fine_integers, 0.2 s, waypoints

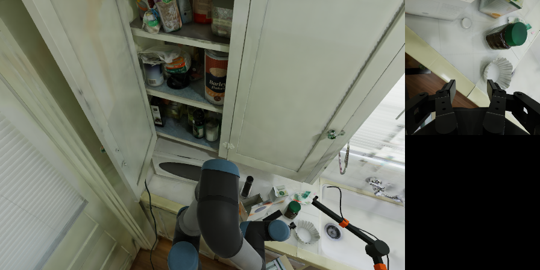R 497 -35 195, 44 9 -89, 90 2 44, 47. Camera -5 -200 1322, 25 60 -76, 93 -37 1
49749,-3456,19533,19568,20398,5531,4698

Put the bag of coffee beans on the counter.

41987,3549,23457,21183,18726,5410,5982
